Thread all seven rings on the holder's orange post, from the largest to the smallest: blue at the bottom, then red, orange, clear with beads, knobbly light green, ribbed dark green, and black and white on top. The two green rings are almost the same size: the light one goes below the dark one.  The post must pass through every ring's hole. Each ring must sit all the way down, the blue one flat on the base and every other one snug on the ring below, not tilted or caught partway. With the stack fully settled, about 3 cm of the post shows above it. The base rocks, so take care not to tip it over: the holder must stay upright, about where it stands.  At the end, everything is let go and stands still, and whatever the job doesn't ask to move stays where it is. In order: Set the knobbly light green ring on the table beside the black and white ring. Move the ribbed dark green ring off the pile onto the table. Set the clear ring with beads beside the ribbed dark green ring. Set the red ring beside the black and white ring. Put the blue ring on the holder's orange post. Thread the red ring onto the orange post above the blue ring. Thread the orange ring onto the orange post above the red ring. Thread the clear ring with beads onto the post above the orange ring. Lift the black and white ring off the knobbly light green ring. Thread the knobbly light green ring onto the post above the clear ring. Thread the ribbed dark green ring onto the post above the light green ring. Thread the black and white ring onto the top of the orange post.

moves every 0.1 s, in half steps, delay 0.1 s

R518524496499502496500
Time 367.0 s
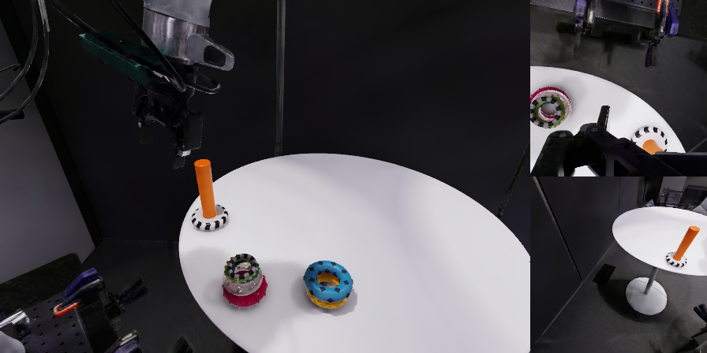C529 R451548358471596497423478560088e375455293

R537548492499504491500
R552568487498506487500
R563580478497508484500
R566582475498508482500
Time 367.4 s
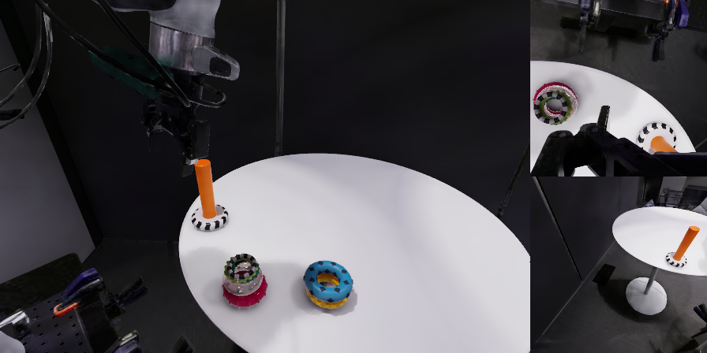C529 R456555357475597498423482562088e378454295

R569582474498508482500
R553560476499506485500
R555558477499506485500
R559560478500506483500
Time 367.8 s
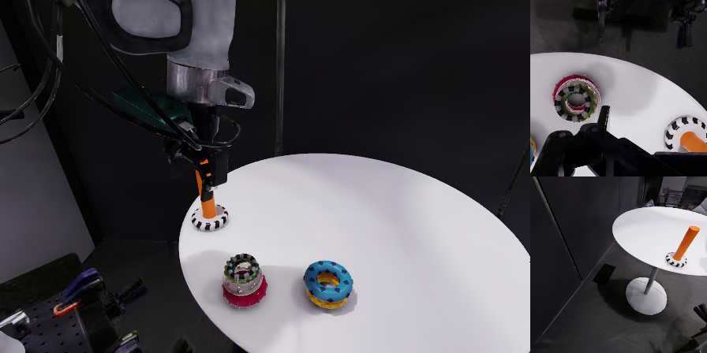C529 R464566355482598499425487565088e382454299

R566568477500506483500
R552556478498506487500
R553562476498506487500
R557566476499506485500
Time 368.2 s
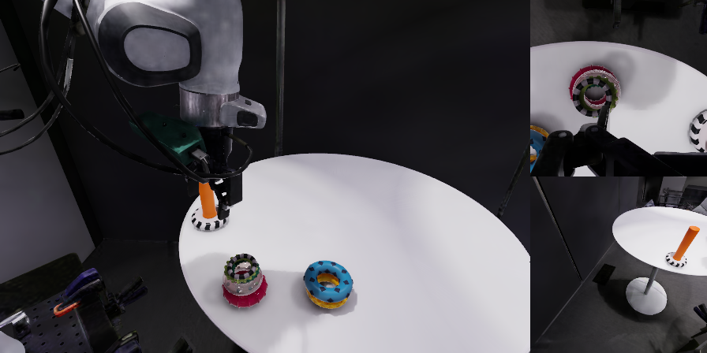C529 R472575353488599500427492568088e386454302

R560570475498506482500
R551558476498504487500
R542554479498502489500
R536548483500502489500
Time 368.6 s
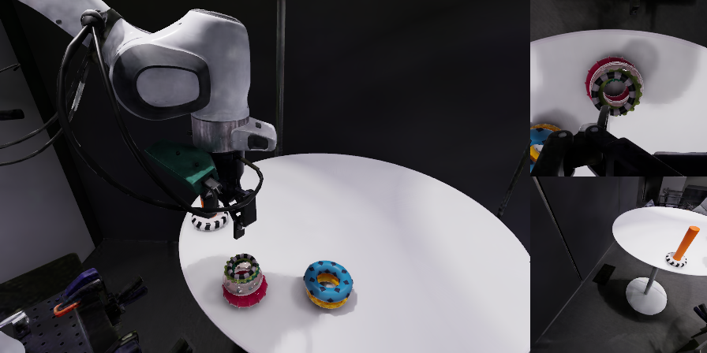C529 R478583352494600500428496570088e391455306

R531544484499500491500
R527538484499500491500
R524532485500500494500
R522524487500500494500
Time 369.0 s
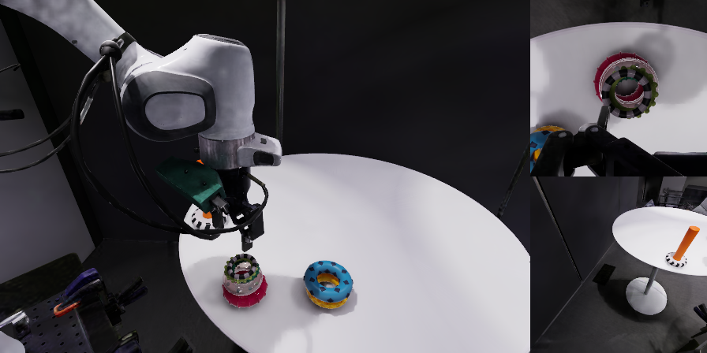C529 R481589351497600499429499571088e396456309

R519520488
R519518490
R519518490
R519518490502500494500
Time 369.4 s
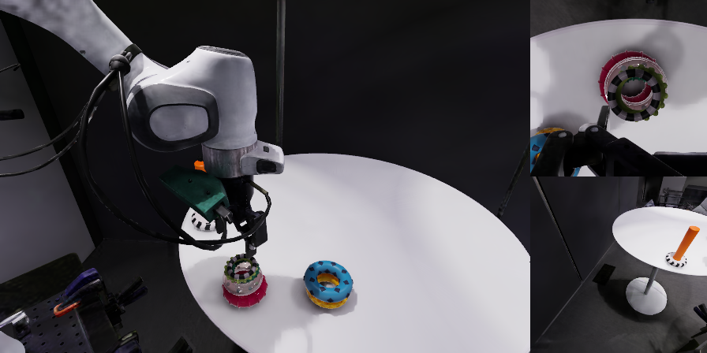C529 R483593350499600499430500571088e398456311

R516514491
R513508492
R509504493
R508502494
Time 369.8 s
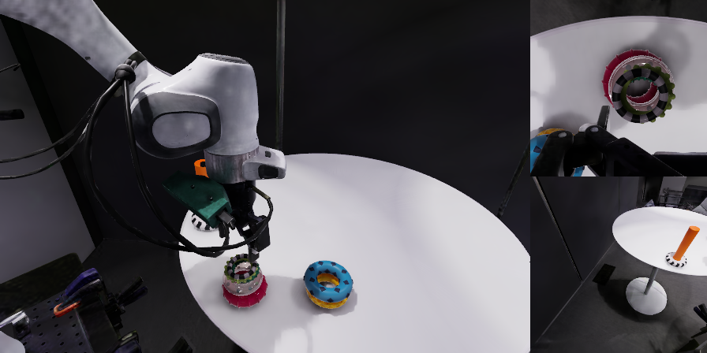C529 R484595349500600498430501571088e400457312

R508500494
R506500494
R504500495
R501500496
